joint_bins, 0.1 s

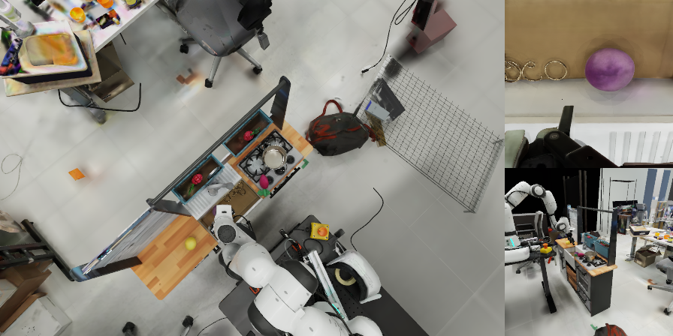R joints 6 50 -2 -115 -10 181 12, 623 63 73, 26 1 -97, -6 100 -1, 86. Camera 509 -46 1499, 14 -12 -98, -66 -75 0

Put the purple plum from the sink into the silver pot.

128 128 128 128 128 128 128 243
